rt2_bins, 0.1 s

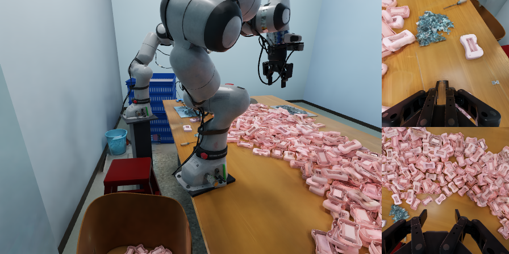R 340 -469 359, 18 0 -98, -2 -100 0, 70. L 306 95 26, -27 -40 -87, -84 54 1, 17. Camera -464 -1113 527, 46 81 -36, 87 -49 0

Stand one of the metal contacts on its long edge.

0 128 128 128 128 128 128 55 128 128 128 128 128 128 255
